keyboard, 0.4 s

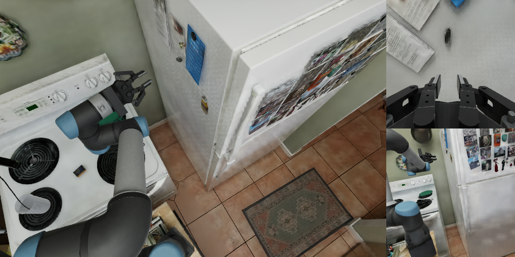R -172 595 459, 70 12 71, 40 75 -53, 26. Camera 1058, 0 91 41, 100 0 0

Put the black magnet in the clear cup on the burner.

> d20 r6 w11 i1 e5 l1
